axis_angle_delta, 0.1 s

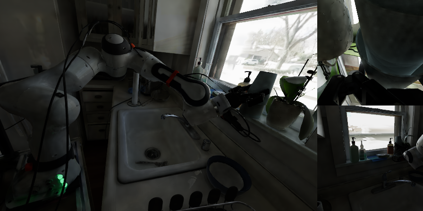R 756 -315 390, 74 -42 52, 49 87 1, 76. Camera 85 -500 506, 55 72 -42, 82 -56 11

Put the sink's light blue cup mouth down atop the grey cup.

position: 0.2 -0.1 -1.8; rotation: -0.49 -0.56 0.67 1.5; gripper: 3.6
